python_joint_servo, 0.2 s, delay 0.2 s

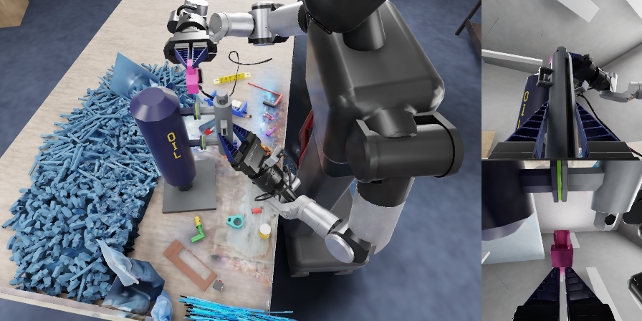R joints -42 -50 17 -100 -153 56 16, 362 -13 507, -4 98 18, -100 -4 0, 10. L joints -3 18 -51 -89 23 -72 114, 295 12 319, 55 -30 78, -48 -88 0, 44. Camera 278 469 887, -3 -53 -85, -100 5 0
right.servo_j([-0.733, -0.877, 0.293, -1.752, -2.673, 0.979, 0.277])
right.gripper.move(0.010)
left.servo_j([-0.056, 0.316, -0.887, -1.549, 0.400, -1.253, 1.988])
left.gripper.move(0.044)

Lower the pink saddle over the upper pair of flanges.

right.servo_j([-0.744, -0.843, 0.330, -1.763, -2.643, 0.941, 0.267])
right.gripper.move(0.000)
left.servo_j([-0.057, 0.315, -0.887, -1.547, 0.400, -1.255, 1.988])
left.gripper.move(0.000)
